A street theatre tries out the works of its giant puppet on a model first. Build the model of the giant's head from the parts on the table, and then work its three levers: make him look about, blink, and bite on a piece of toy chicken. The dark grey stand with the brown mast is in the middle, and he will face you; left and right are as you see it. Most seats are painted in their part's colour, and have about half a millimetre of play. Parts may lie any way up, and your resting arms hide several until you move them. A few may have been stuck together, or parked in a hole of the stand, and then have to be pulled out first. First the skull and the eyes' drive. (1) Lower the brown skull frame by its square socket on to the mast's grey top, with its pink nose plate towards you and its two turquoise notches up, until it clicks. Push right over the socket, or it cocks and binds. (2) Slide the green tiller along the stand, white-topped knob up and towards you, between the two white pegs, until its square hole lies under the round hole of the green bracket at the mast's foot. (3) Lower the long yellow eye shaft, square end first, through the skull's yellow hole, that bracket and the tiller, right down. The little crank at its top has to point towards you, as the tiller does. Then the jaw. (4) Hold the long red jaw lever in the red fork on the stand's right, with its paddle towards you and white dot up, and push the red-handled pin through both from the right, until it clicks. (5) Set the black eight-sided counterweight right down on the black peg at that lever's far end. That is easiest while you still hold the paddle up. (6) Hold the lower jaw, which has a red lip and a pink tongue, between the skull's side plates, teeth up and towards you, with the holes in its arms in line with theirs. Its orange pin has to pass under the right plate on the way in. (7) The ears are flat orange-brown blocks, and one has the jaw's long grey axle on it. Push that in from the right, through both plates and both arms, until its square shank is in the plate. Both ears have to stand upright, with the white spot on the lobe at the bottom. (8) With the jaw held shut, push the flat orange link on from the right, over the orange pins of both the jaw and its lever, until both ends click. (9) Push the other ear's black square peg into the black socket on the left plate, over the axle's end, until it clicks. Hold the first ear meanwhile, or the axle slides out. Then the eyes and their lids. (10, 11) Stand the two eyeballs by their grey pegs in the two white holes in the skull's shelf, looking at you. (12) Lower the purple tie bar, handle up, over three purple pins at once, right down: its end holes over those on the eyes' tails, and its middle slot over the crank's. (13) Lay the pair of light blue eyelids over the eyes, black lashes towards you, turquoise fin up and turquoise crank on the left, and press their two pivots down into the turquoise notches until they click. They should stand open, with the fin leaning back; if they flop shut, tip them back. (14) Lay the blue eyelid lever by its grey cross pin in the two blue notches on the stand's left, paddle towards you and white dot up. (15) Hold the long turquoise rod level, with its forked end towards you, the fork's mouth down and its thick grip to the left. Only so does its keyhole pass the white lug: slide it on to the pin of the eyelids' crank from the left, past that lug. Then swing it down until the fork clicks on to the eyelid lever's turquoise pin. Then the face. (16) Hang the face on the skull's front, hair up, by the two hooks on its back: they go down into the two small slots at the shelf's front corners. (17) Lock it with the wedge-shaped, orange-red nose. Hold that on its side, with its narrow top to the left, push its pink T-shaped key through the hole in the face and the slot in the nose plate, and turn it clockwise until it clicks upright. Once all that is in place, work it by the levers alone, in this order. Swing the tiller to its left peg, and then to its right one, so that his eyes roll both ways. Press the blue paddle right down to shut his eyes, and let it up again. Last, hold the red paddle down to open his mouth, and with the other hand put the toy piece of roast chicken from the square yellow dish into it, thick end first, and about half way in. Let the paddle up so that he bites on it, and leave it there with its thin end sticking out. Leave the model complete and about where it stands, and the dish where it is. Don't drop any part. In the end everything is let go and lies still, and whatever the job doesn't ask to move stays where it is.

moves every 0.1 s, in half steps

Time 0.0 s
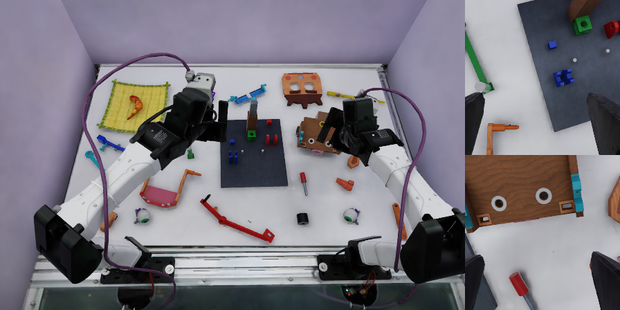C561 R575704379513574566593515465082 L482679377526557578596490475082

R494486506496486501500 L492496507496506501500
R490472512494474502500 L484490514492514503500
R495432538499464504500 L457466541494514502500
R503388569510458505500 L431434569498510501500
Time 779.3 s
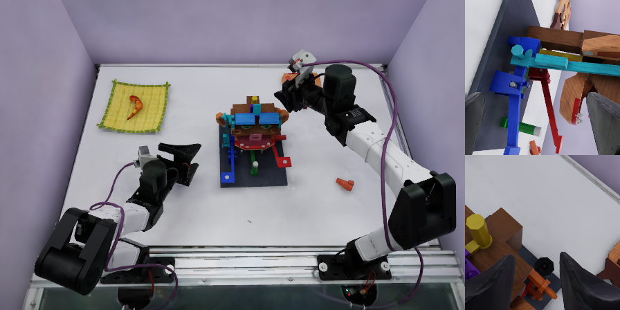C561 R530675404435526571570487570034 L470714373532531590516405527081

R573576638460564502500
R573580633467560501500
R576586624471556502500
R578586617475556501500
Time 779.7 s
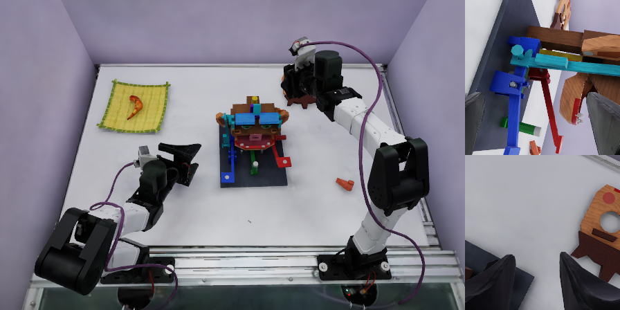C561 R541693427459544580588498547034 L470714373532531590516405527081

R582590609477554502500
R581592603479554501500
R584598593481550500500
R587602588483550500500
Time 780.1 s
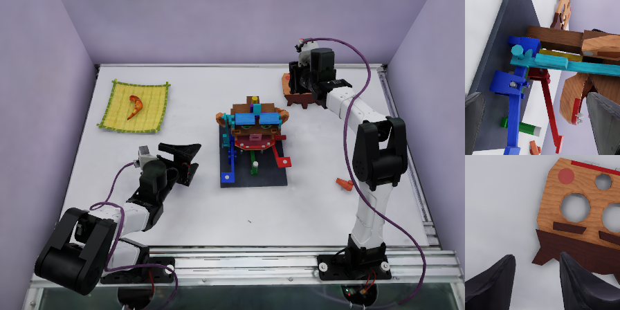C561 R552711442478555580597500526034 L470714373532531590516405527081

R582596575485546499500
R578590563487542498500
R561562546491534499500
R546538534496526499500
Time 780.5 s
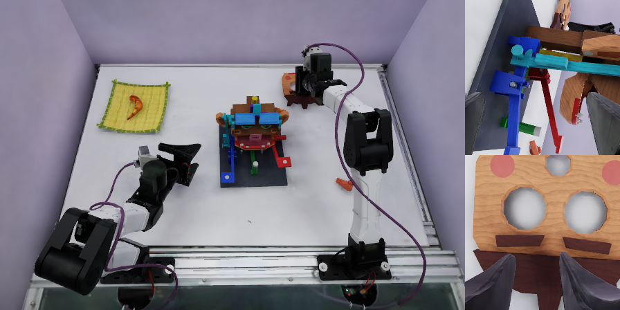C561 R562728450492563577600500510034 L470714373532531590516405527081

R529508521500518500500
R515488518504514501500
R507480514507510502500
R507480513507508502500
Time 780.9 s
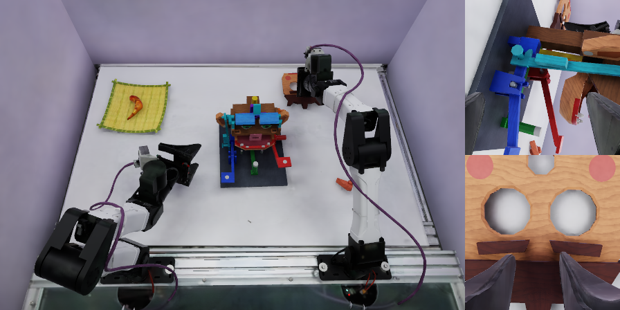C561 R564730451496564577600500506034 L470714373532531590516405527081

R506482511505508502500
R504482511504508501500
R504482511506506500500
R503486509504504501500
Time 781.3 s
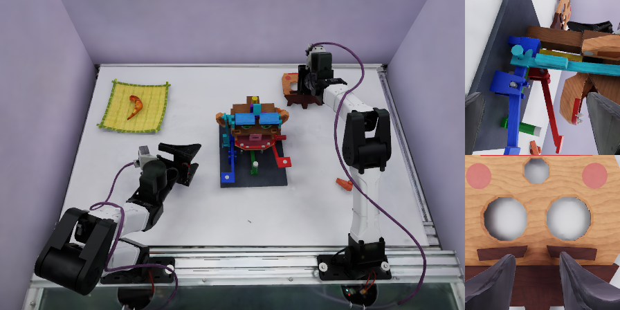C561 R565728452497563578600500504034 L470714373532531590516405527081

hold
hold
hold
R498512513
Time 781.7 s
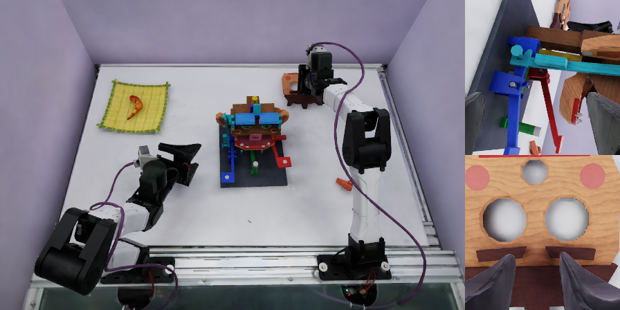C561 R565728453498563578600500503034 L470714373532530590516405527081

R498524524498500501500
R497524522
R499530520
R500530513
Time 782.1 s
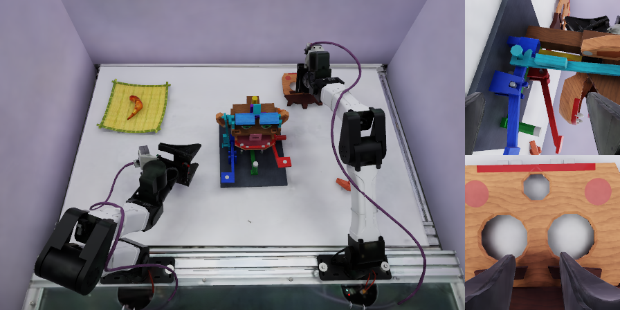C561 R565731457498562579600500502034 L470714373532530590516405527081

R501520515
R502520512
R503522508
R503522508
